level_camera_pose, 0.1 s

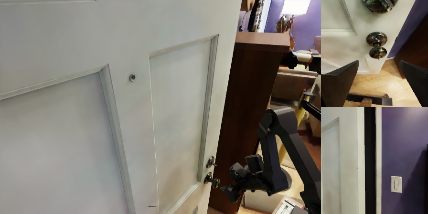R 282 744 556, -52 68 52, 71 0 71, 78. Camera 609, -2 50 86, 100 4 0
R571686389448568552571500571078

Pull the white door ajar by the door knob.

done
